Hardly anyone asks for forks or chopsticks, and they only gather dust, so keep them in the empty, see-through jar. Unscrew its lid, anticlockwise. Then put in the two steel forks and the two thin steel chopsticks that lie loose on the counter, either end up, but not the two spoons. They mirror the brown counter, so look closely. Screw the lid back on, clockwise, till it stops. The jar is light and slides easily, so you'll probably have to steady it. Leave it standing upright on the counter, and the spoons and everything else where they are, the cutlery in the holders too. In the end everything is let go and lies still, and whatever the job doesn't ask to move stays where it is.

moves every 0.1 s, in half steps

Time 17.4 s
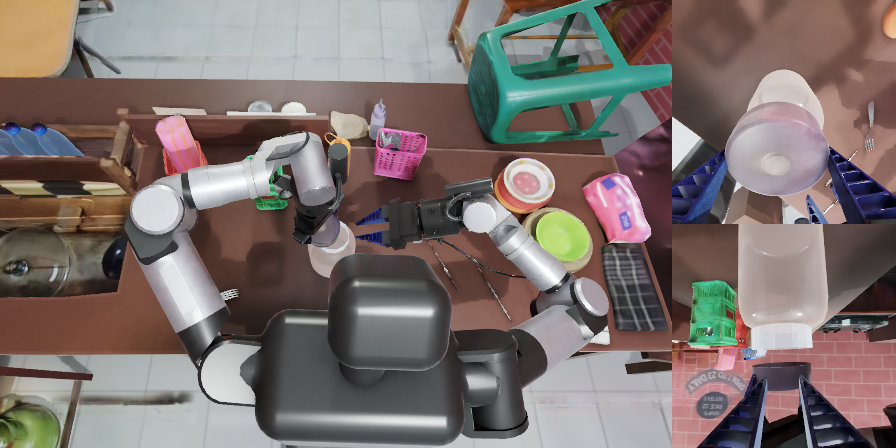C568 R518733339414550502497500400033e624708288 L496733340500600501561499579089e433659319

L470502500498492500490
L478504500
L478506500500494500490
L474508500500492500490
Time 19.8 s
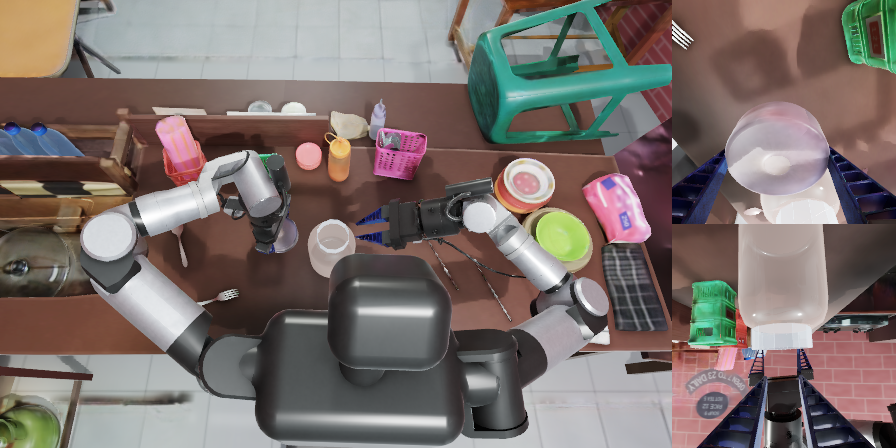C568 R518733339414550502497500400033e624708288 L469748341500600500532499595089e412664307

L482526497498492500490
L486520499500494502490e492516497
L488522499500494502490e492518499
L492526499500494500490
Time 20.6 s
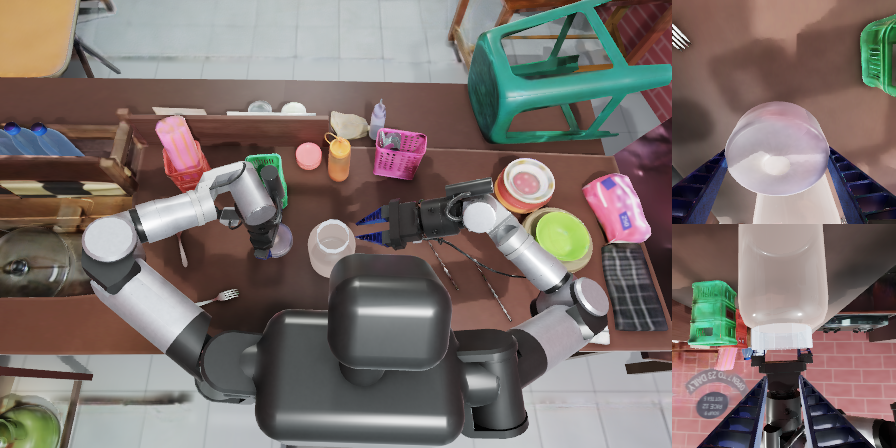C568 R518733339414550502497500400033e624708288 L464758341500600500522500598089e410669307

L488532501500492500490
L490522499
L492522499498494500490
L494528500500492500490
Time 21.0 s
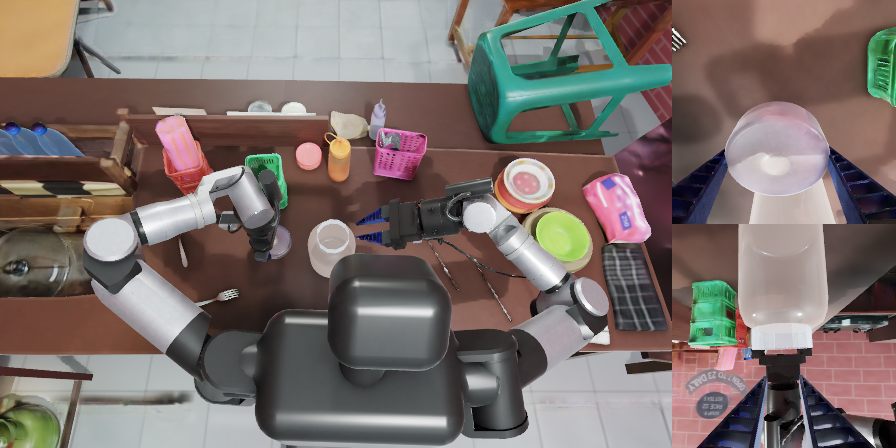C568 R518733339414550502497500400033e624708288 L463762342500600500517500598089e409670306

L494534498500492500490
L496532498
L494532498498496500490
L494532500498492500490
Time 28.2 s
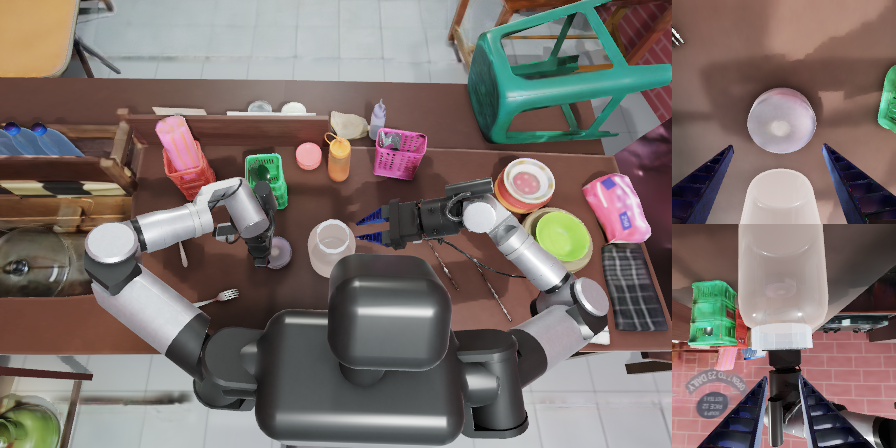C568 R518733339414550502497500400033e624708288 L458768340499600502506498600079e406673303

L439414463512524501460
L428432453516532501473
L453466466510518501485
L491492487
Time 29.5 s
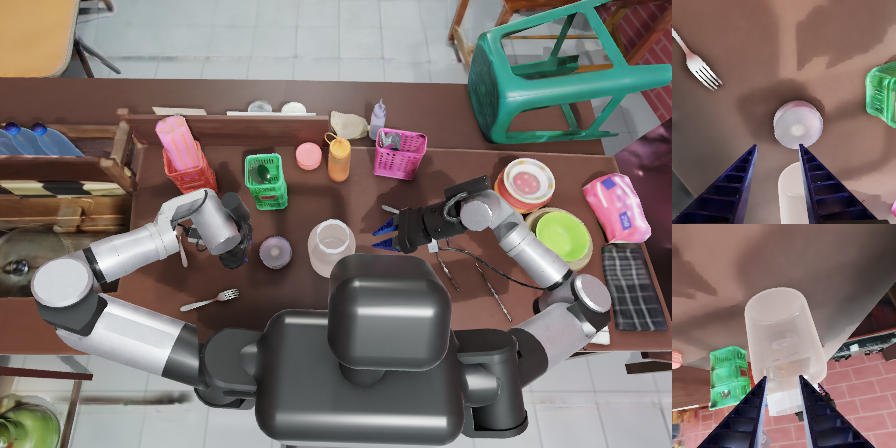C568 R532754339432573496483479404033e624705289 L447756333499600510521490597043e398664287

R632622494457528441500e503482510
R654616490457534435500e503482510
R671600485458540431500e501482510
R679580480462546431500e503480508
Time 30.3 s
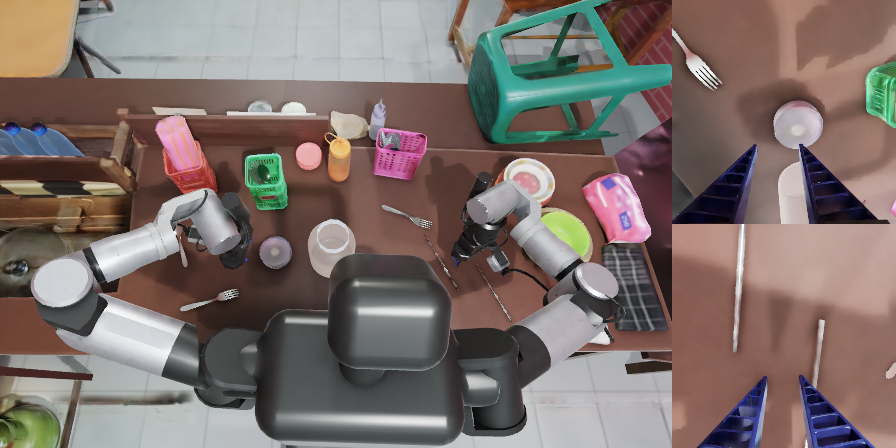C568 R600783331506595470414489450033e625698292 L447756333499600510521490597043e398664287

R597498482491526463500e500490504
R555496488494514478500e500494504
R522498494497506490500e500498502
R506500498
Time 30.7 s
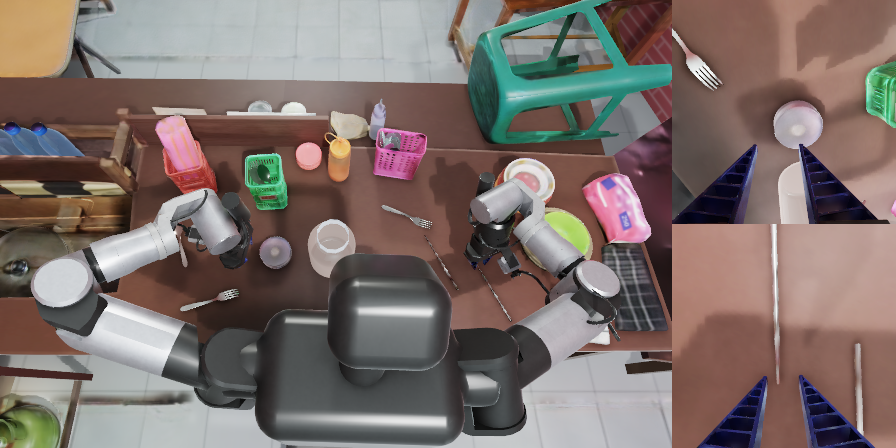C568 R610782329516593466409500458033e625697293 L447756333499600510521490597043e398664287

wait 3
R504504498
R508508495
R510510493
R511510493
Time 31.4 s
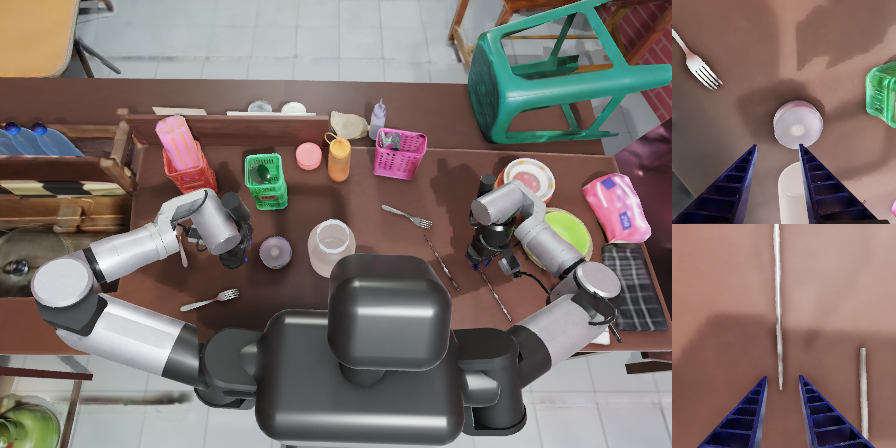C568 R611784329516593466409500458033e626697292 L447756333499600510521490597043e398664287

R510508495e504486500
R506512498e502486504
R504512500
R500514500
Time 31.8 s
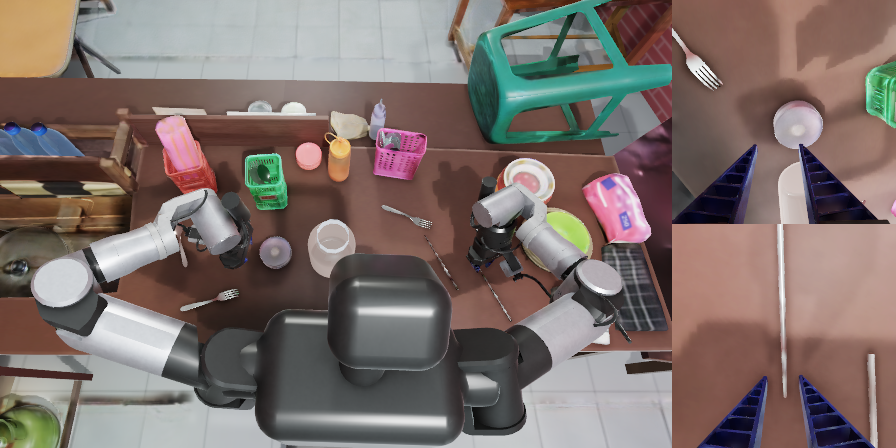C568 R612786328516593466409501458033e626696292 L447756333499600510521490597043e398664287

R498514500
R498512498
R498510500
R498508500
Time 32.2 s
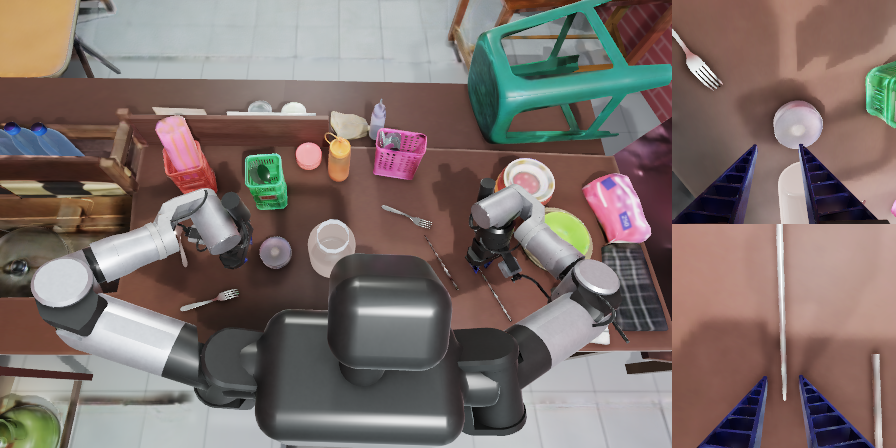C568 R612788328516593466409501458033e625697293 L447756333499600510521490597043e398664287

R500508500
R500508500
R500500500
hold
R500498500
hold
R498500500
hold
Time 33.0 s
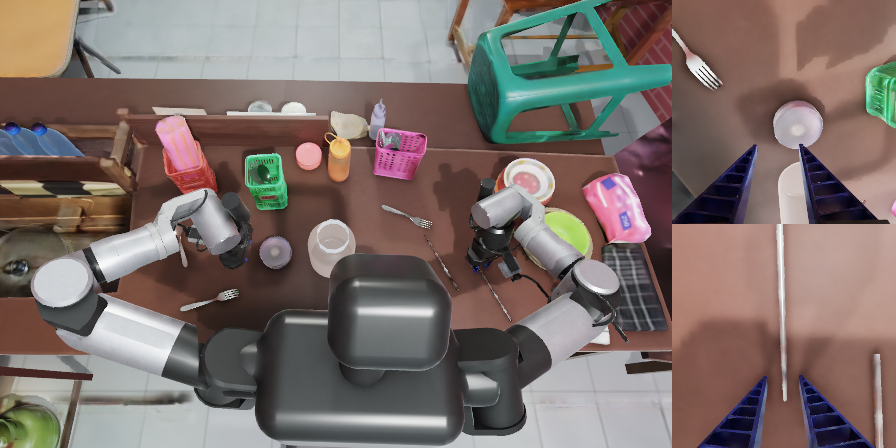C568 R612788328516593466409500458033e625697293 L447756333499600510521490597043e398664287

R498500500500500502467
R498500500500500500467
R500500500500500500481
hold
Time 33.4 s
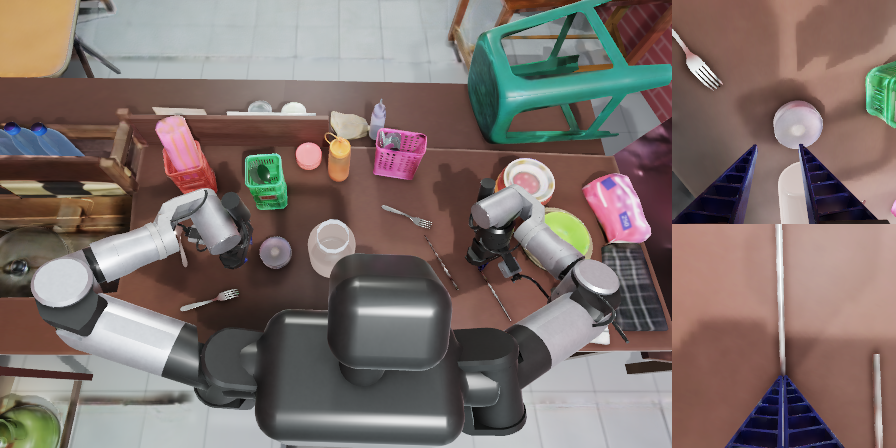C568 R612788328516593466409500458004e626696292 L447756333499600510521490597043e398664287

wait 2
R480464502507490510497
R460428505514480521497
R439412511518476525497
R423416510516474525497
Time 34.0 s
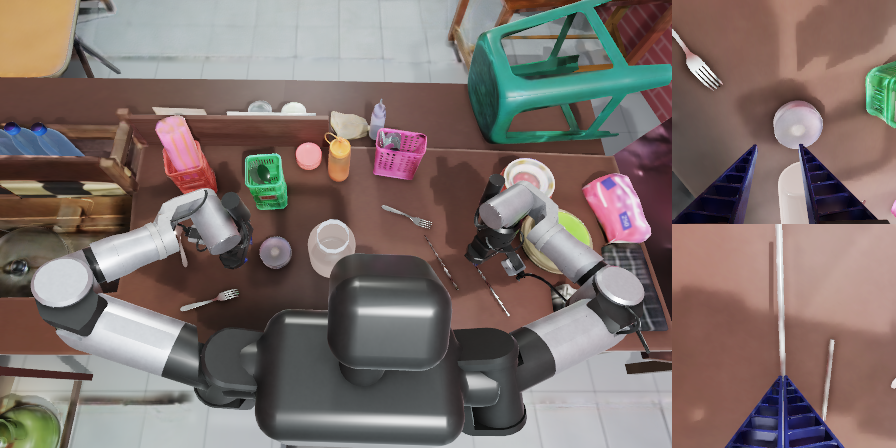C568 R602774329506597475416492447003e630688288 L447756333499600510521490597043e398664287

R413420511516474523497
R411422513518476523497
R407424511518476523497
R409426513516478521497
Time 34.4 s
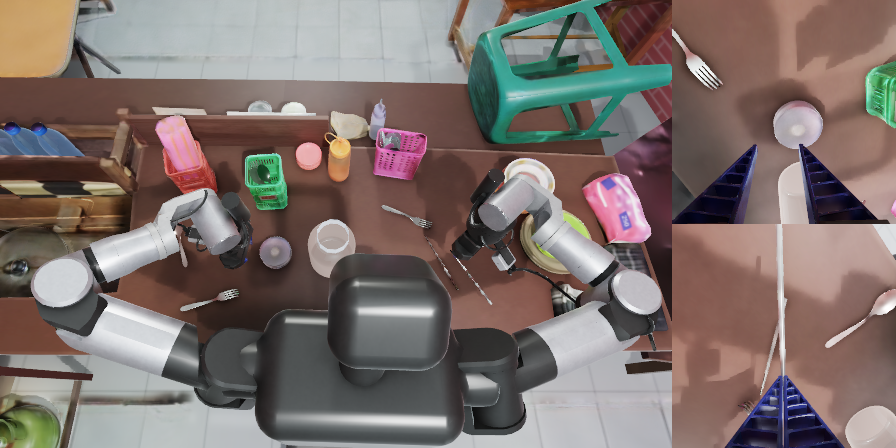C568 R584758331493599486428486432003e631683286 L447756333499600510521490597043e398664287

R407426513516478521497
R405428511516478521497
R401430512516478521497
R401430512516478521497
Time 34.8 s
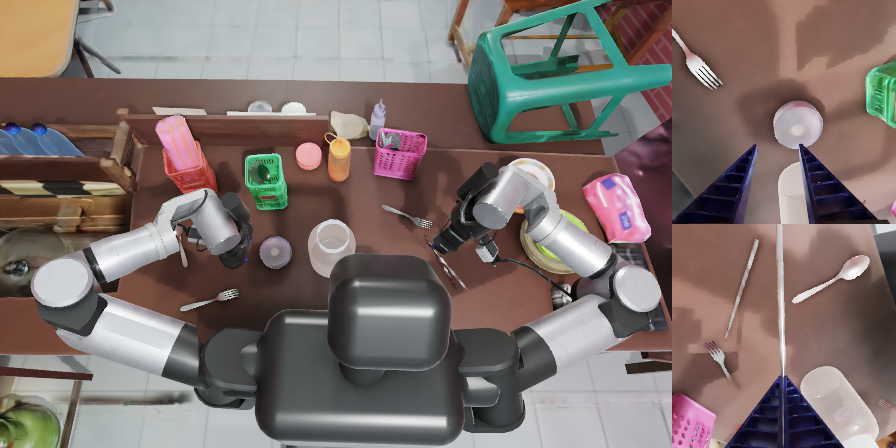C568 R564744333480598494442483420003e629681290 L447756333499600510521490597043e398664287

R401430512516478521497
R401430512516480521497
R399430512514480521497
R400432510514480521497
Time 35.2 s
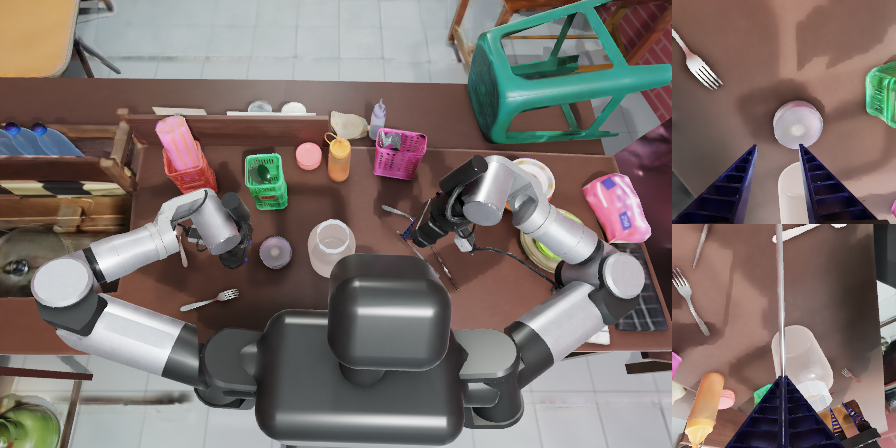C568 R544730335466594500457484411003e624681298 L447756333499600510521490597043e398664287

R401432512514480519497
R401432512514480519497
R399432512514482521497
R399432512514482521497
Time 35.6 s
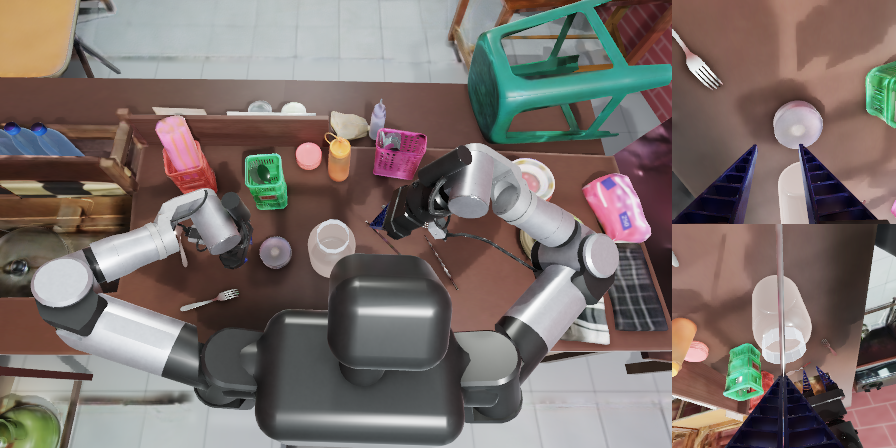C568 R523717337453588502472488405003e614681308 L447756333499600510521490597043e398664287

R401432512514480519497
R400432510514480519497
R398434510514482519497
R398436510512482519497
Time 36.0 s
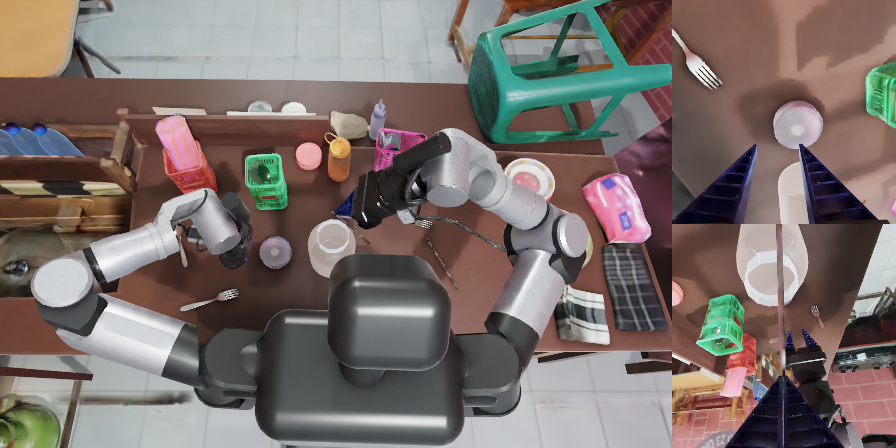C568 R503703338441581503487494401003e602680317 L447756333499600510521490597043e398664287

R400436510512482519497
R399436512512482519497
R440462509507490511497
R482490503
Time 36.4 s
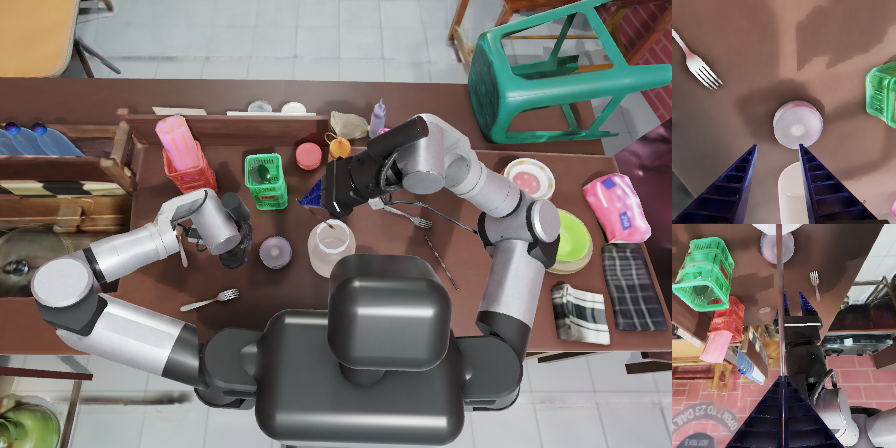C568 R487693340433574502497500400003e591678322 L447756333499600510521490597043e398664287

hold
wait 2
R502512506e506506498
R507544513500498506497e523528492
R514586521499498512497e547558480
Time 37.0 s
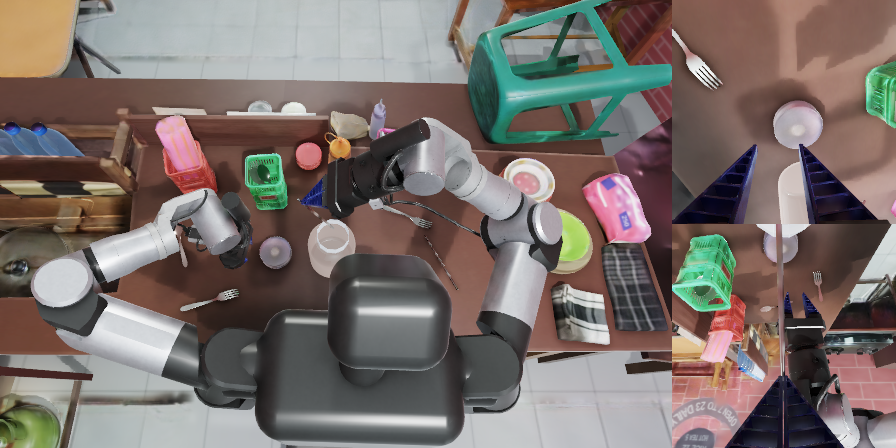C568 R488699342430571502498501400003e595682320 L447756333499600510521490597043e398664287

R523624518497498514497e563576465
R531642508497498516497e570582450
R535646491497502516497e572580440
R534634477497504514497e565568435
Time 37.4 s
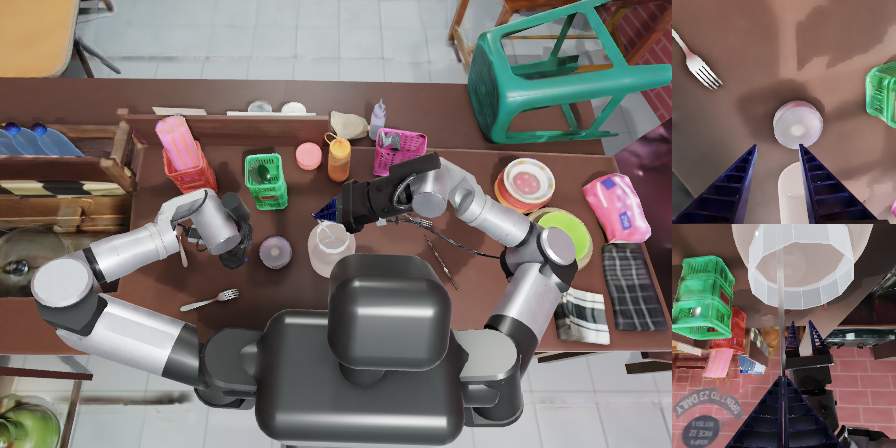C568 R494726343422562502498501400003e608697311 L447756333499600510521490597043e398664287

R530606470499502512497e550550444
R520566476499502508497e531528461
R509526487e513510483
R502504496
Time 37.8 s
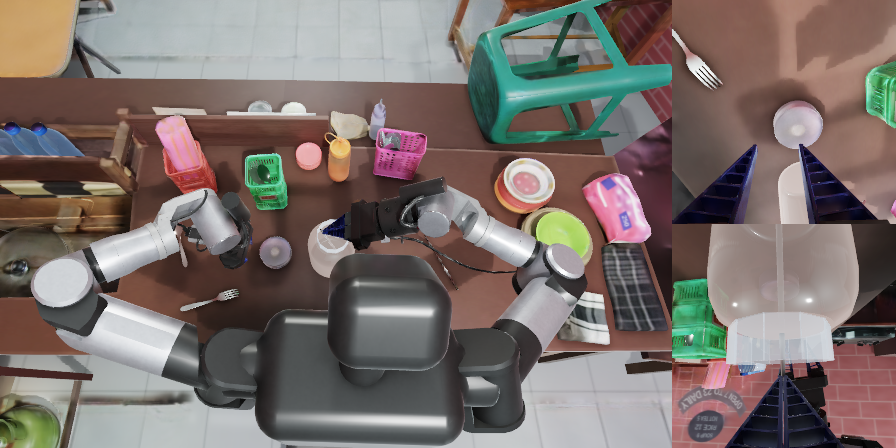C568 R497737340419559502497500400003e614703304 L447756333499600510521490597043e398664287

hold
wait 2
R500526500
R500552500
R500546498
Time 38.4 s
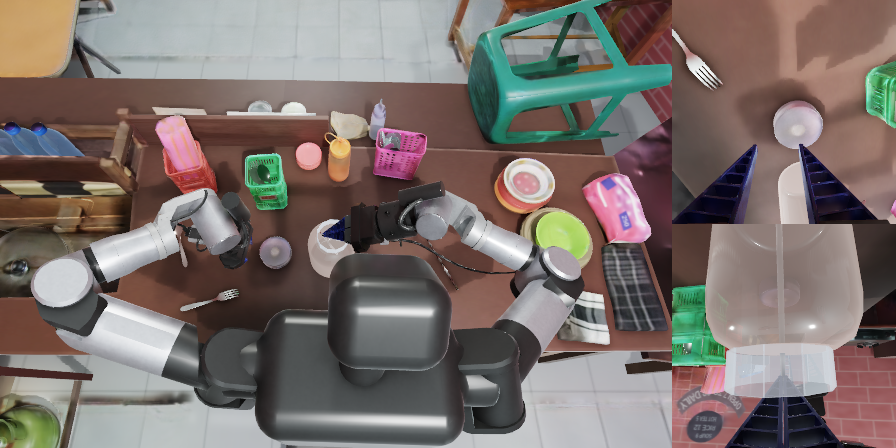C568 R497743339419559502497500400003e613706303 L447756333499600510521490597043e398664287

R498522500
R498506502500500500514
R500504500500500500507
hold
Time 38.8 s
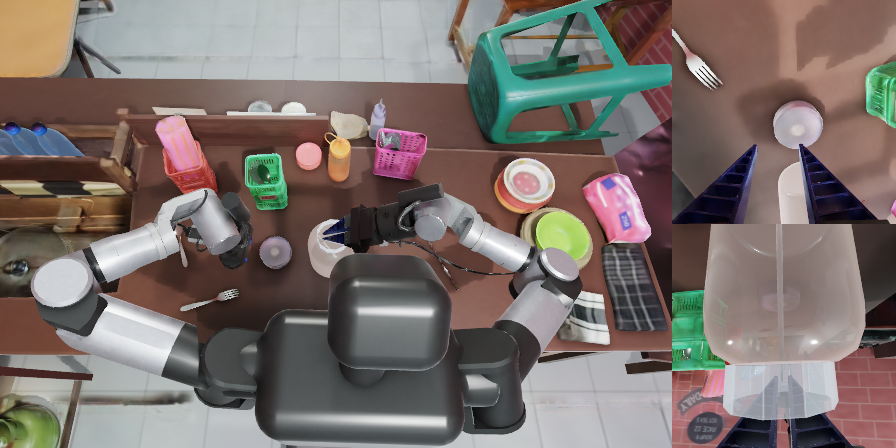C568 R497745340419559502497500400011e613707302 L447756333499600510521490597043e398664287

hold
hold
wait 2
R518466499
R536430499
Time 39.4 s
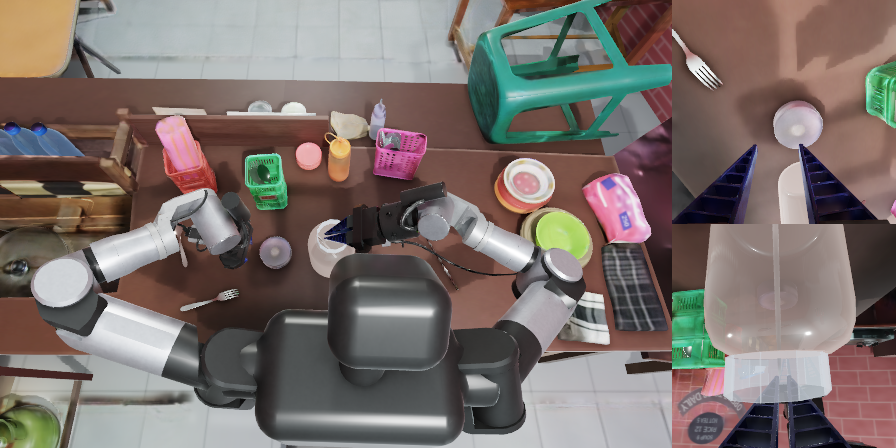C568 R500741339419559502497499400010e615704301 L447756333499600510521490597043e398664287

R557408508500504494522
R571410506495508490522
R585420513491516483513
R594432517486522475500
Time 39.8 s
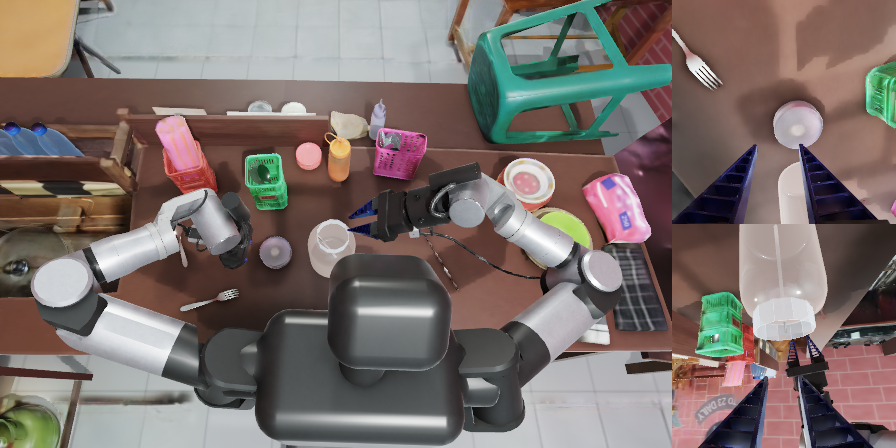C568 R515724341425567505487493401032e623690298 L447756333499600510521490597043e398664287

R555458512495512484500
R514484505
hold
hold
R506512506496502496500e498502504
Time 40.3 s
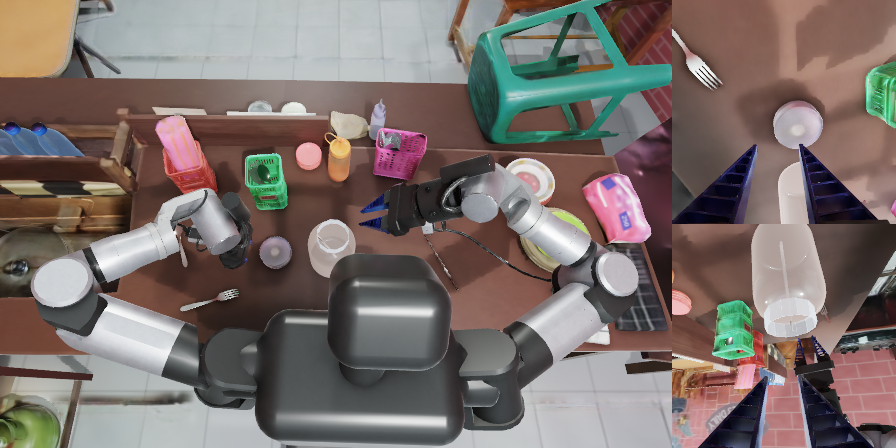C568 R520721342429570506484492402032e624685297 L447756333499600510521490597043e398664287

R524542520487510487500e491512511
R547584542476522476500e483522519
R572622553467534464500e474530526
R596650551460542453500e466536531
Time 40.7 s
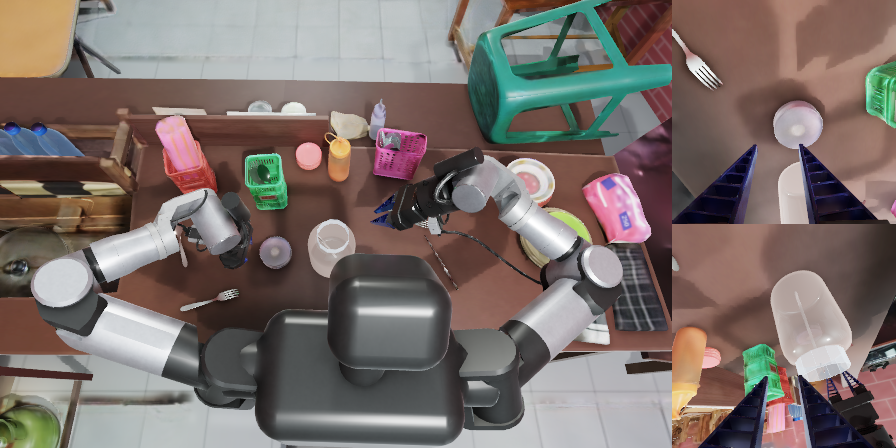C568 R532741350446584503463480409032e620690301 L447756333499600510521490597043e398664287

R617662539456548445500e460540533
R632658522455554439500e456542532
R641644505459554435500e454540530
R636618489465550437500e456536526
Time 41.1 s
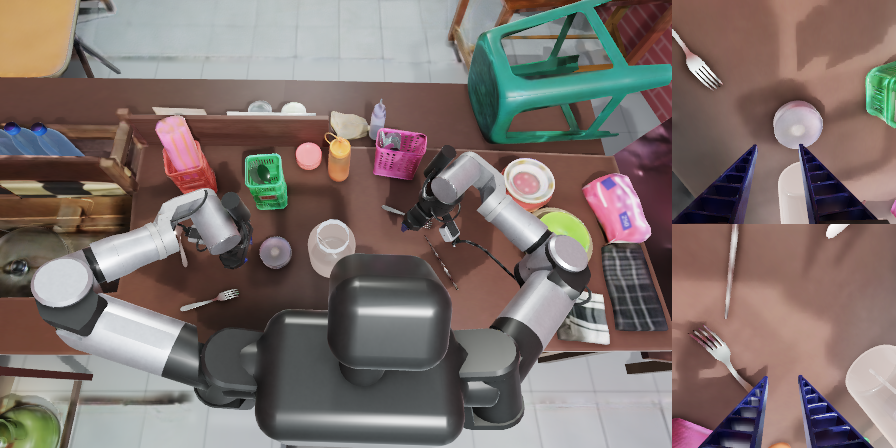C568 R560772354487598488423483438032e612698307 L447756333499600510521490597043e398664287

R621586480473544442500e461530519
R595556479480534453500e469522514
R557530485490520473500e481512510
R524510494497506488500e494504502
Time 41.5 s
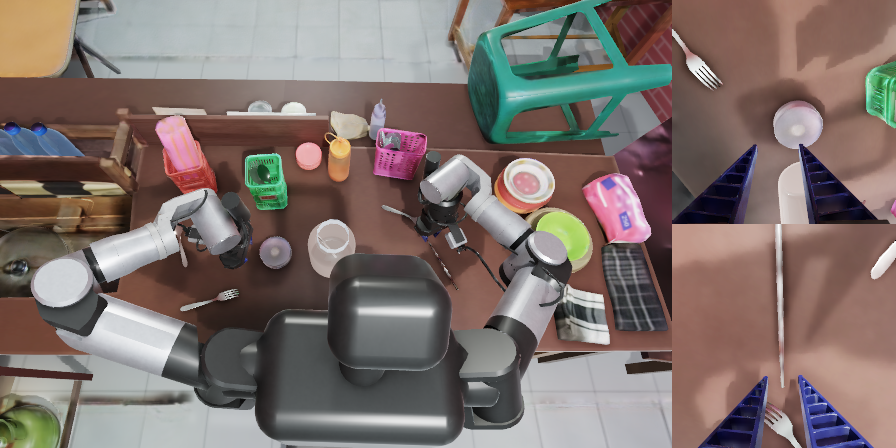C568 R576782351511597477410500456032e607702310 L447756333499600510521490597043e398664287

R504502498
hold
hold
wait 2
R498508502
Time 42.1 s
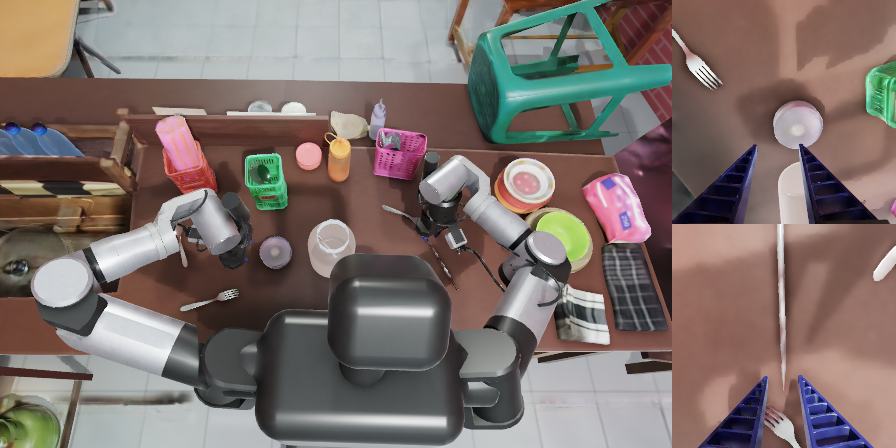C568 R576783350512597477410501456032e606702310 L447756333499600510521490597043e398664287

R496516506500502500500
R496524506
R500528502
R502522498e498494504
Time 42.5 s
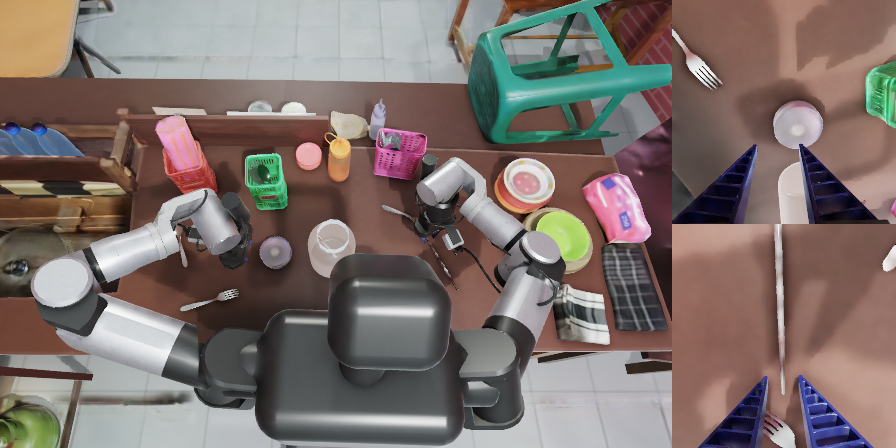C568 R575787351511597477410500457032e605704310 L447756333499600510521490597043e398664287

R502514500e500488506
R506502504500500500468
R502502502500500500468
R502502502500500500481
